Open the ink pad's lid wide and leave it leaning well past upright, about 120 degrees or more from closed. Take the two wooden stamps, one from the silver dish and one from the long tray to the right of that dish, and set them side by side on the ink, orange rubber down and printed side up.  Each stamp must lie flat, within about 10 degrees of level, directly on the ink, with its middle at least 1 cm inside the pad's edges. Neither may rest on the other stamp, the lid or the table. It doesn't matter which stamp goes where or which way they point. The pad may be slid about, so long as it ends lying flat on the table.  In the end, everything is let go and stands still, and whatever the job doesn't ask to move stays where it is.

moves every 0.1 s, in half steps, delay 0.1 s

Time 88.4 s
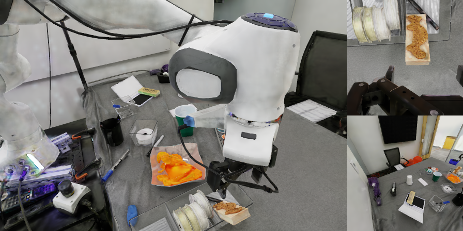C534 R530602319499600502593500537084e425501366

hold
hold
hold
hold
hold
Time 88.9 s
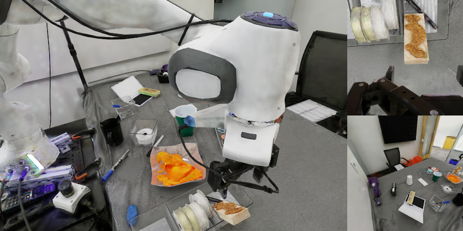C534 R530601319500600502593499536084e425501366

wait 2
R498530498498498500492
R496560501498498498492
R496560501498498500494
R498578500500496500500
R500588498
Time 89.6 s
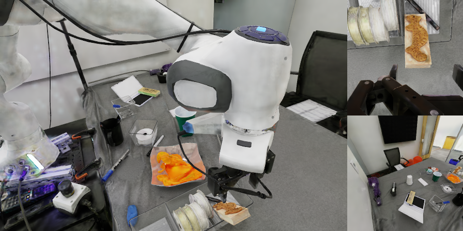C534 R529607319501600502593499536075e425501366

R504578497
R504572497
R506560497500496498500
R508554497
R506552497
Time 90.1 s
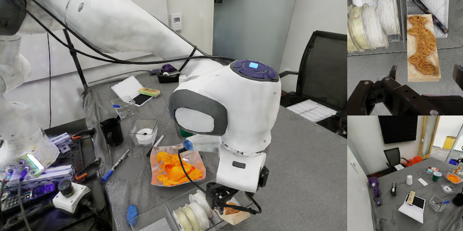C534 R529619320500600501593499536076e428506365

R506552497
R506554497
R506542497
R508530499
R508518499
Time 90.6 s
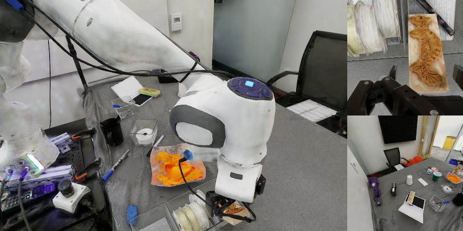C534 R529626320500600500593500537076e430508365

R508510499
R508508497504496497460
R508508497504496497460
R508508497502496498460
R508508497502498498460
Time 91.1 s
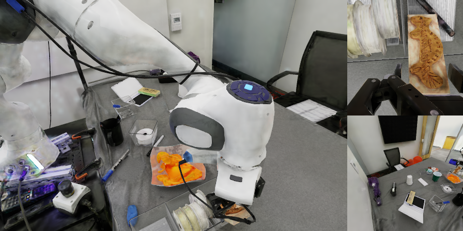C534 R529627320501600501593499537060e430509364

R506506499500498500460
R506504499500500500460
R506504499500500500460
R504506499500500500460
R502506500
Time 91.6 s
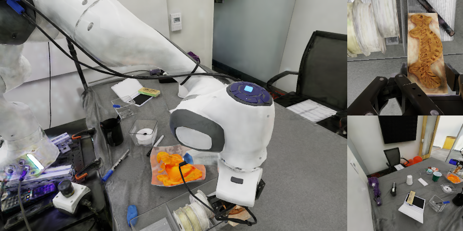C534 R529627319502600501592498538051e430509364

R500506500
R500506500
R498506500
R500484498
R501462494
R503424490
R500388486
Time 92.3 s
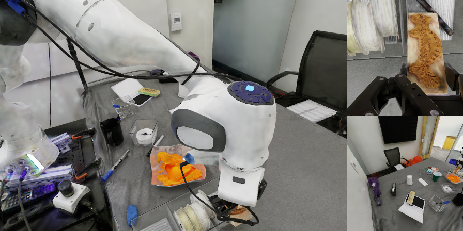C534 R531626319503600501592497538051e430509364

R494354485
R486330486
R480338489
R475356491501500506490
R471404494499500506490
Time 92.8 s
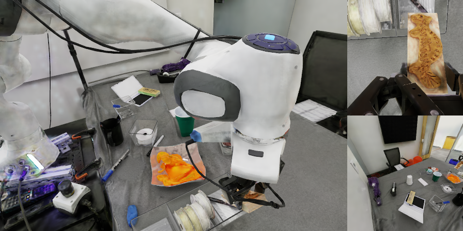C534 R535607316505600501592495538051e427505364

R469444496499500508490
R467470498497500508490
R469480498497500508490
R469482496497500508490
R469480496497500508490
